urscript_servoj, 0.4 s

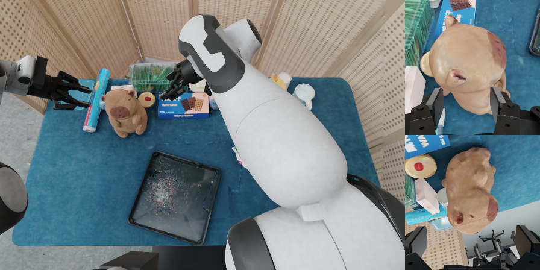R joints 24 30 -8 -92 60 117 43, 636 109 250, -7 74 -66, -97 11 23, 85. L joints 12 31 20 -95 -52 98 86, 613 394 204, 11 -70 -71, -99 -16 0, 45. Camera 242 -30 869, 35 2 -94, 4 -100 0
servoj([0.4144, 0.5262, -0.1332, -1.6078, 1.0519, 2.0399, 0.7502]) # right
rq_move(0) # right
servoj([0.2065, 0.5438, 0.3434, -1.6632, -0.9066, 1.7123, 1.5081]) # left
rq_move(119) # left

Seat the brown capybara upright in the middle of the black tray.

servoj([0.6244, 0.7246, -0.3992, -1.4122, 1.1898, 1.9182, 0.5291]) # right
rq_move(120) # left
